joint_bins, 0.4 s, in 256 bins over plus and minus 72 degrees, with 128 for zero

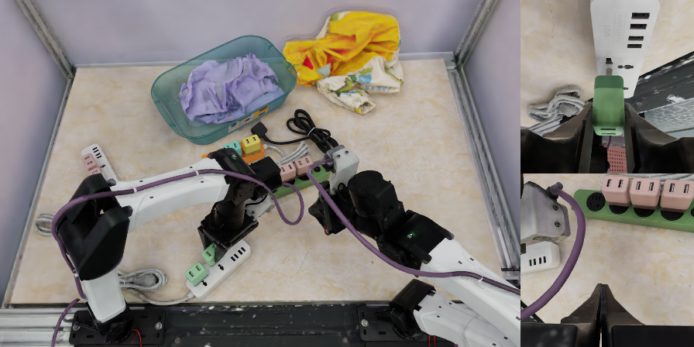R joints 41 44 32 -19 -2 15, 201 -116 155, 62 59 -52, 54 -80 -26, 0. L joints -54 105 78 -74 1 -10, 139 93 87, -13 14 -98, -71 -70 -1, 26. Camera -171 -41 951, 50 4 -87, 0 -100 -5

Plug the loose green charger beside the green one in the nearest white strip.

128 128 128 128 128 128 0 128 132 128 128 128 128 0
